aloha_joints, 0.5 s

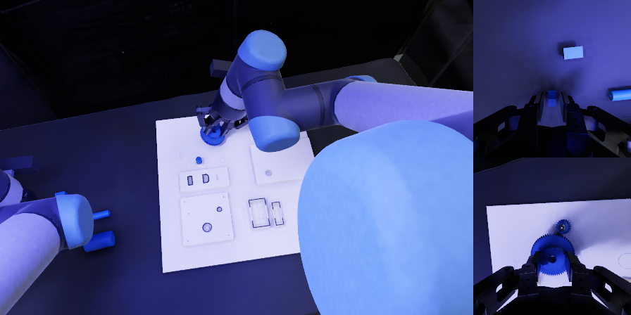R joints -182 -68 115 -144 -72 7, 560 -60 59, 12 30 -95, -12 -94 -31, 31. L joints -185 -77 129 -142 -90 3, 442 352 31, 0 0 -100, -12 -99 0, 23. Camera 146 8 748, 43 -12 -90, -26 -97 1
[-3.222, -1.345, 2.259, -2.481, -1.566, 0.047, 0.27, -3.177, -1.187, 2.011, -2.514, -1.263, 0.128, 0.36]

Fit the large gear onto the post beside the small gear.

[-3.222, -1.345, 2.259, -2.482, -1.566, 0.047, 0.27, -3.053, -1.132, 1.861, -2.317, -1.519, 0.237, 0.00]
